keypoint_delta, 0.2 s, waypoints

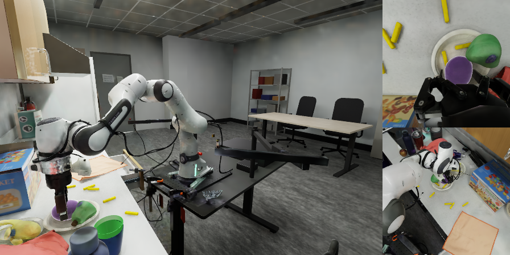R -464 454 630, 1 100 1, 52 0 -85, 88. Camera 612, 0 21 98, 100 0 0

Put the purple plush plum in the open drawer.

R502500503500501493497500502
